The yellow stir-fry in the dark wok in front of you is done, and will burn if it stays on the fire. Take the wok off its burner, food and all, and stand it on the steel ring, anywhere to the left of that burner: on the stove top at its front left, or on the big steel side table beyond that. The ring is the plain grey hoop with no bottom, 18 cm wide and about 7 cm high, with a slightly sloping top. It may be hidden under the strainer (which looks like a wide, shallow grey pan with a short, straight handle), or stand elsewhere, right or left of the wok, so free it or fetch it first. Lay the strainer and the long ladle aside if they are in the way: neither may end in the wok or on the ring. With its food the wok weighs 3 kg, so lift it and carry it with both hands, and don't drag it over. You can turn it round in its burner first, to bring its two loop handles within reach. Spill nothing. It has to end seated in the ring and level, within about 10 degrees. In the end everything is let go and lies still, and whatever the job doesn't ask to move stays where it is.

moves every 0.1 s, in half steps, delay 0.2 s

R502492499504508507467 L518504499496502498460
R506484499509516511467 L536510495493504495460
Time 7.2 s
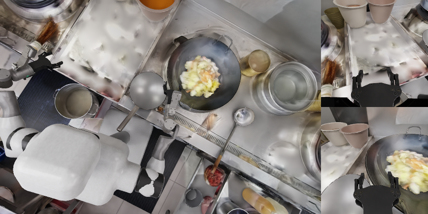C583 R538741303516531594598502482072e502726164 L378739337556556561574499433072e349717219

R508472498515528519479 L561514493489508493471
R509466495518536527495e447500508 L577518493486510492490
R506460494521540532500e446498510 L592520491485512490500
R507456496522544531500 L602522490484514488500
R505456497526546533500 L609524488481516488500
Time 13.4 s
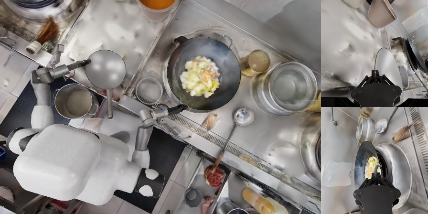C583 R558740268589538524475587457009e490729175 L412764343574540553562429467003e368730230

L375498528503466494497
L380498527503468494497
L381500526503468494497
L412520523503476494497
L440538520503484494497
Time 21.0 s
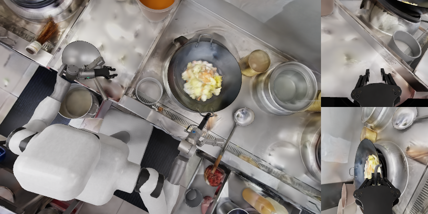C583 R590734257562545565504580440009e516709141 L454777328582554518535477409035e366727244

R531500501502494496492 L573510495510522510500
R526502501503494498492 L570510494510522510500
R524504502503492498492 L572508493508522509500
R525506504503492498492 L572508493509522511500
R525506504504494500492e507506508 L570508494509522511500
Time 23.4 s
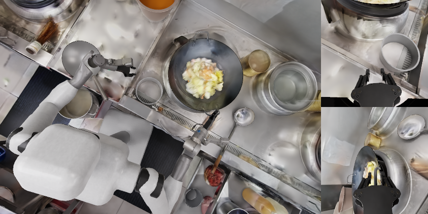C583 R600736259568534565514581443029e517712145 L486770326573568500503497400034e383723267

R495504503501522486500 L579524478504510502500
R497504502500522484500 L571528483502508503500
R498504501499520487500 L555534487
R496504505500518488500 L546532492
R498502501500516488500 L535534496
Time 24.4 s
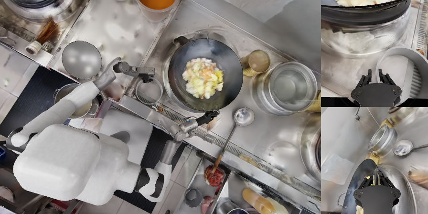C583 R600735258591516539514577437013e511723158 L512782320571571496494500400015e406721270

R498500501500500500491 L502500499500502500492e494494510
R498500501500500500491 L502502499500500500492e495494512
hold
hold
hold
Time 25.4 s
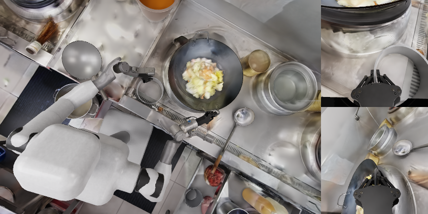C583 R600735258591516539514577437009e511723158 L512780320570571497495500400008e404721272

L499394510
L489394518501498497492
L456420548502486496492
L430446570502478496492
L406478586500474500492
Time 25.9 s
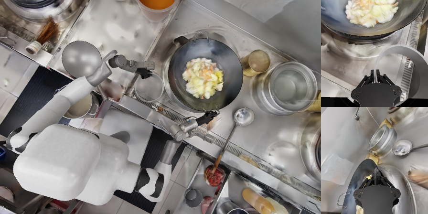C583 R600735258591516539514577437009e511723158 L509759323570571498497500400008e399718276

L406490589500474500492
L402496591502472499492
L403496588501472497492
L403496588499474498492
L402496591500474500492
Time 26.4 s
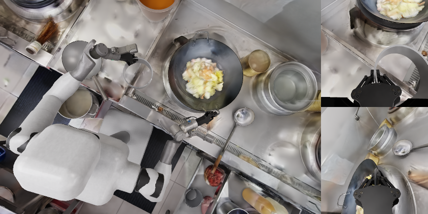C583 R600735258591516539514577437009e511723158 L485755345569571515521501402008e388718276

L401494593502472499492
L403492592501472497492
L402494591501472497492
L401492593502472499492
L409510587502474499492
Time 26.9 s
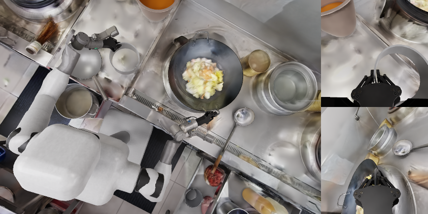C583 R600735258591516539514577437009e511723158 L459755368563571532544501410008e380715277

L417526580502476499492
L451562547499486498492
L482582522499494498492
L501582502
L502566499
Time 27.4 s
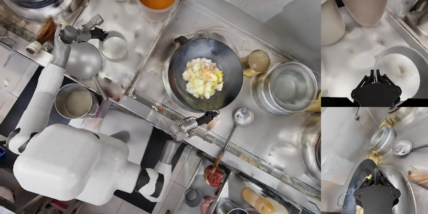C583 R600735258591516539514577437009e511723158 L440764385556570544560503420008e380713280

L504544502
L505530501
L506518503
L504518502
L504508502501500497528
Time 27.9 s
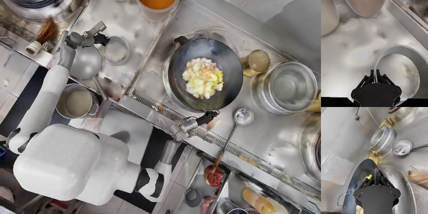C583 R600735258591516539514577437009e511723158 L439778385556571543560502420008e384714280

L504498502502500499528
L504496502500500500522
L503498501500500500505
hold
hold
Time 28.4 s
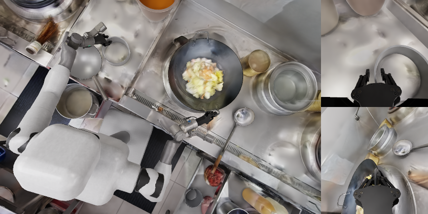C583 R600735258591516539514577437009e511723158 L440780386556571544560502420034e385714280

hold
L490484490
L475466480
L478444469499498494505
L493428460496496489505
L548428463494492478500
L592434472491486468500
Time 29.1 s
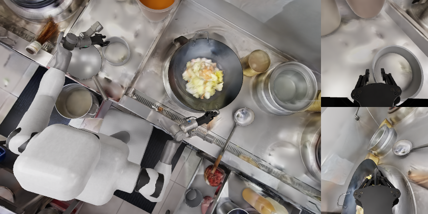C583 R600735258591516539514577437009e511723158 L437771380558570543561499421037e380717276

L622438472489486465500
L621438477489486465500
L621438477489486465500
L620438475487486466500
L620438475486486464500
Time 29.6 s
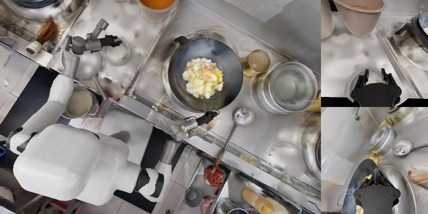C583 R600735258591516539514577437009e511723158 L462755373570556545566474430039e390723269

L620438475488486463500
L618438476488486463500
L618440476489486465500
L610442479488486468500e547492482
L604446480489488469500e512496500
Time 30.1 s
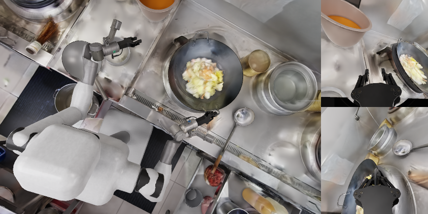C583 R600735258591516539514577437009e511723158 L493740367578537550562446443039e413725261

L595458480492490477500
L592460480492490477500
L574466481494494481500
L552480486496496489500
L525492495
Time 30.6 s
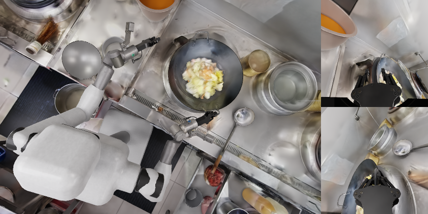C583 R600736258591516539514577437009e511723158 L518726362580521557550426456039e420723260

L508498498
hold
hold
R510496501499496498491
R520492502497490499491
R534484503493484500491
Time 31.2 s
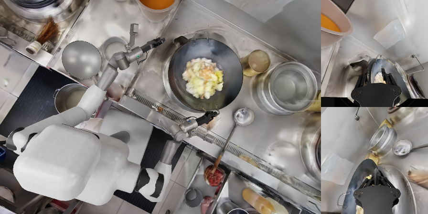C583 R600736258591516539514577437009e512722158 L523725361580519557548423458039e421722261

R545474502493482495491
R552464502493482492491
R553464504493482492491
R553470509496480493491
R553472516497480495491
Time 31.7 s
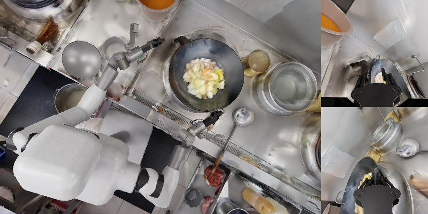C583 R608734260583520552523573435009e519718153 L523725361580519557548423458039e421722261

R553478520500480496491
R552484523502480496491
R552488526502480496491
R570486545505470497491e557488527
R562482536504476495491e552490530
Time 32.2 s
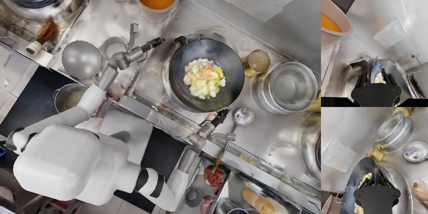C583 R617733264574520564534571439009e528713152 L523725361580519557548423458039e421722261

R550482531505480497491
R548482535505480497491
R546484536505480497491
R543488535503480498491
R540490534503480501491
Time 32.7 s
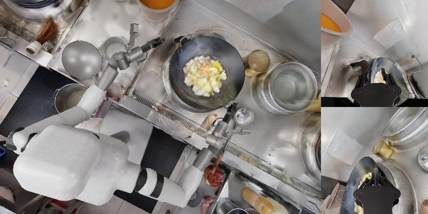C583 R629734273557518580547573450009e541710159 L523725361580519557548423458039e421722261

R538496538504480502491
R536498542505482501491
R528508541506484503491
R522512538507484508491
R512510525504490507491
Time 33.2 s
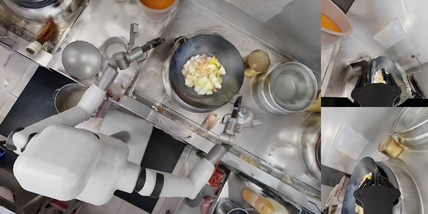C583 R637735283541516590554575462009e552706171 L523725361580519557548423458039e421722261

R509510520503492505491
R506512522505492504491
R506514522503492505491
R503514521501494506491
R501514513
